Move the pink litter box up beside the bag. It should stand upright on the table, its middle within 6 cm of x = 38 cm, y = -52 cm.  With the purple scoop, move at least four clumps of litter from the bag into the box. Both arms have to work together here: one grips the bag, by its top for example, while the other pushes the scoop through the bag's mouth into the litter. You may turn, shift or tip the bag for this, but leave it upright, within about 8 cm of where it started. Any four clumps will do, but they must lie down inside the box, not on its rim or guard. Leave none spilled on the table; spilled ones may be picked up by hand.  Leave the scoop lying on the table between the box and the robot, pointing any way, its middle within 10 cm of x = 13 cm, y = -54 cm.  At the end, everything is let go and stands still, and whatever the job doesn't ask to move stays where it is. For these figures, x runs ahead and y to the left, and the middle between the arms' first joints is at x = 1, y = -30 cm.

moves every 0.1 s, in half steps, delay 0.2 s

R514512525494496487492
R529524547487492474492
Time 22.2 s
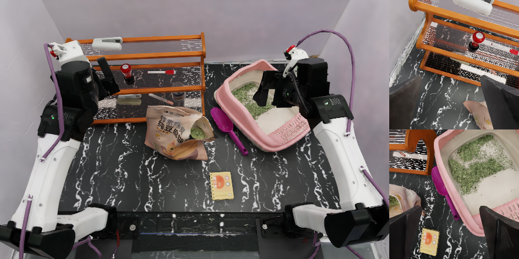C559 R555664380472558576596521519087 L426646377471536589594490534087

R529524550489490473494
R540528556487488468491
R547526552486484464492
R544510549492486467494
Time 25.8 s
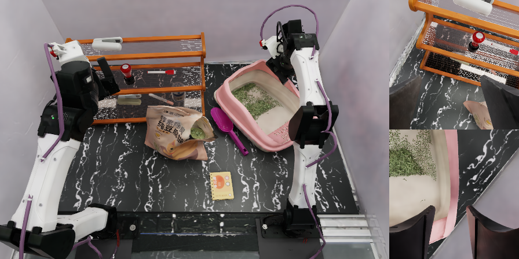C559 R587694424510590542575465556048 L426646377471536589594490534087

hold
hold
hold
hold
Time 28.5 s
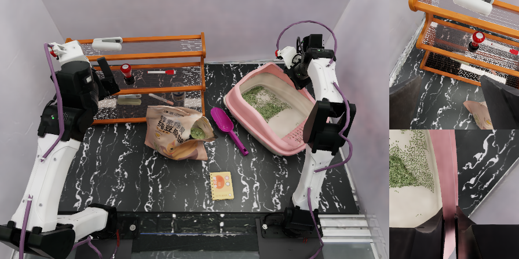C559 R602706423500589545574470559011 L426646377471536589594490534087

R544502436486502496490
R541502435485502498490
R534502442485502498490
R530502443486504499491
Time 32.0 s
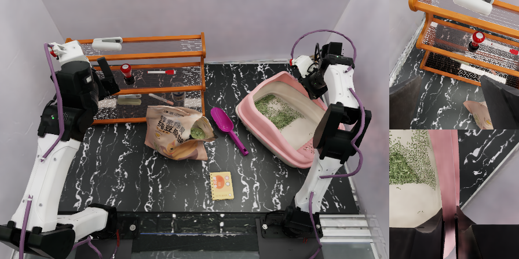C559 R612706411499592540574474561011 L426646377471536589594490534087

R503502506
R497502508503500500516
R491502511503498503516
R492502510503498503532
R496494522510498502519
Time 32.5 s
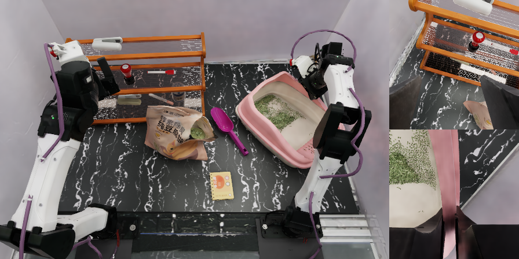C559 R611707410499592538574475562018 L426646377471536589594490534087

R496482525514498501517
R500470533518498499506
R500452527521498500500
R500432521521498500500
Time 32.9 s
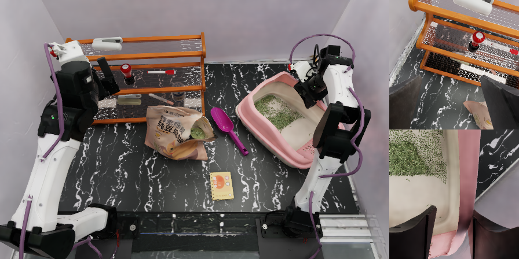C559 R610709406497595531575482564046 L426646377471536589594490534087

R483398520528500504500
R465364521536500507500
R433346534550500517500
R443360538550500514500
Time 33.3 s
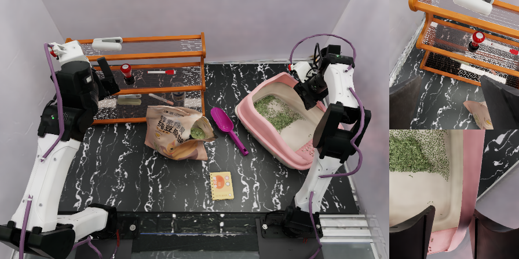C559 R610707403496596528575485564048 L426646377471536589594490534087

R418360550557498518500
R397368556560496524500
R381370559562496530500
R408390556557496524500
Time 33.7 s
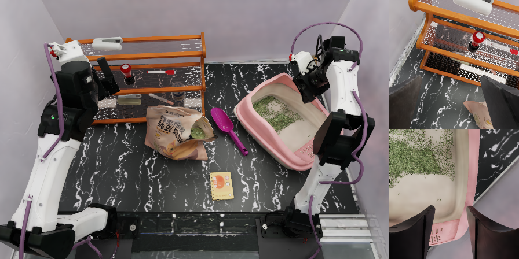C559 R601694402490592537577484562049 L426646377471536589594490534087

R417394557554496521500
R425402557553496520500
R418404556553496520500
R408400554554494521500
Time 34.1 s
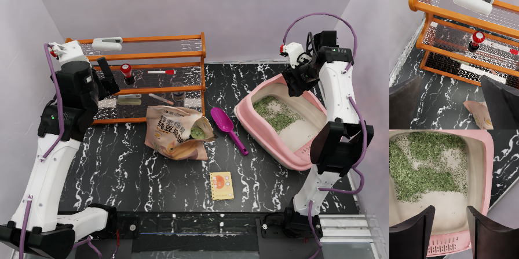C559 R586685403479586547578486561049 L426646377471536589594490534087

R400390553557492521500
R398386555557492521500
R429398553553494517500
R428402549550494517500
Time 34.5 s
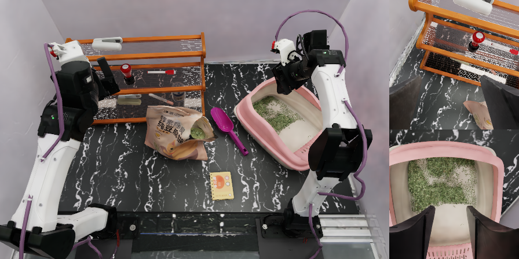C559 R574681404472581552578487562049 L426646377471536589594490534087

R424404545550494519500
R409398542551492521500
R424400542549494518500
R419396539550494519505
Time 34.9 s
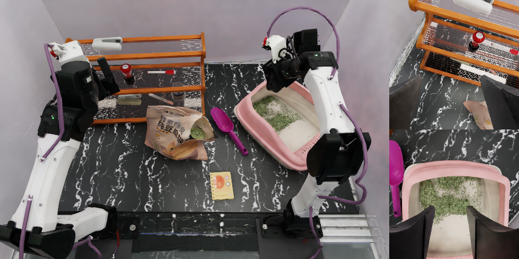C559 R564678405467576556577488563049 L426646377471536589594490534087

R418400531547496522505
R417402527547496522500
R411420521543500520500
R413438517537504517500
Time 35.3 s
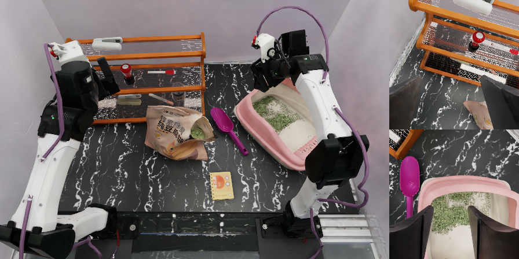C559 R553675404461571558576489564053 L426646377471536589594490534087

R438440524536508516500
R455460525531514510500
R469476525528518507500
R472486523525520504500
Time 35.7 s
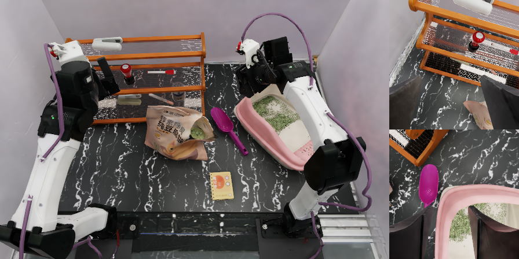C559 R541678400457571556575493566053 L426646377471536589594490534087

R472496517524522503500
R471498516525522501500
R475504514525524501500
R480480529531520504500
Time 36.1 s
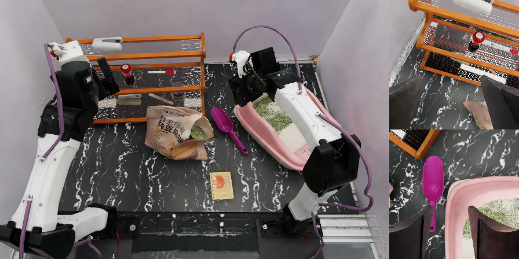C559 R538688395465577553579493561053 L426646377471536589594490534087

R480478529531520504500
R480480526532520503500
R478498515528520501500
R478488520528516504500
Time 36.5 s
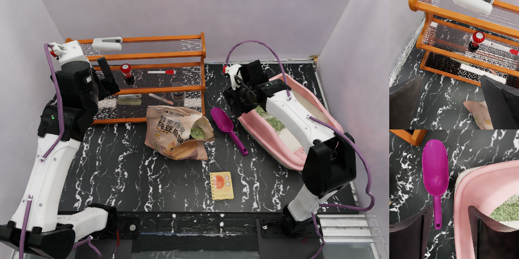C559 R537698390474582551582491556053 L426646377471536589594490534087

R479488522531516504500
R482490522532516503500
R481504512530516500500
R478492517530514503500
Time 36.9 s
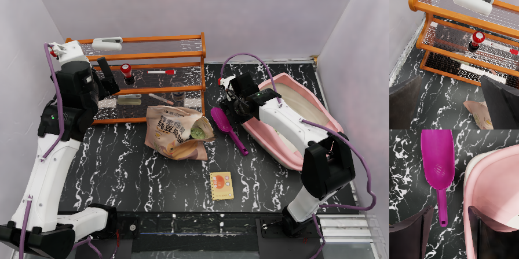C559 R537707383483586548584487552053 L426646377471536589594490534087

R479484524534514504500
R480476532536514507500
R483478532535512506500
R479474533535510509500
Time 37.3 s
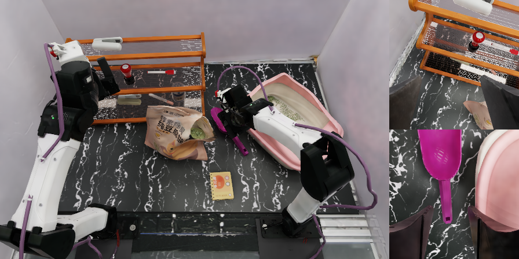C559 R538715377492589546585482550053 L426646377471536589594490534087

R477468540535510512500
R475466541536510513500
R475464541536508513500
R474462543536508513500
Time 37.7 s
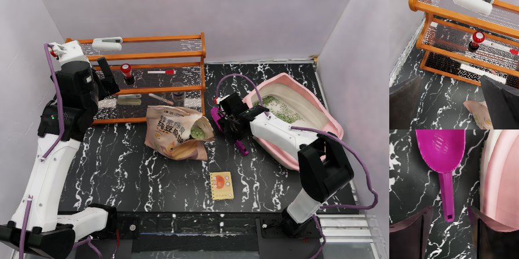C559 R539719373498589545585478548053 L426646377471536589594490534087

R474462543533506513500
R472462544533506513500
R474462545533506516500
R474462545533506516500
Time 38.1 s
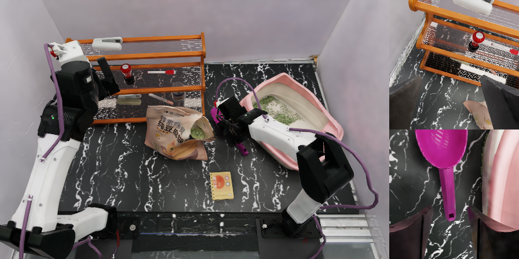C559 R540721372501589546585476546053 L426646377471536589594490534087

R472458550533504516500
R471454554535504517500
R471454554535504517500
R471454554535504517500
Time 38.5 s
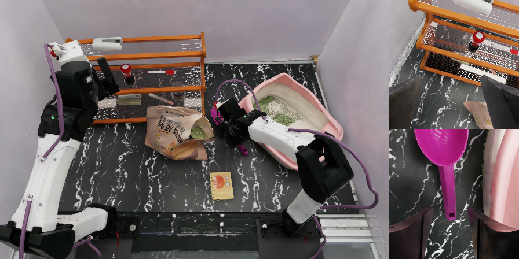C559 R540722371502589545585475546053 L426646377471536589594490534087

R471456551532502517500
R472466544526502514500
R476478536519500512500
R480488529514500509500
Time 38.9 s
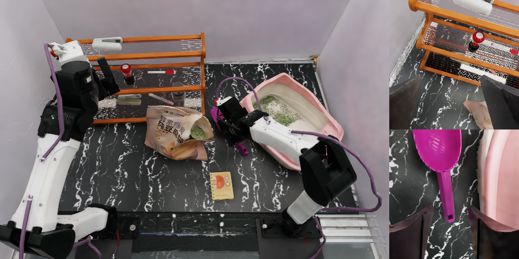C559 R539718373500585552587474543053 L426646377471536589594490534087

R483492520510500508500
R489496515507500505500
R494500508
R497502503
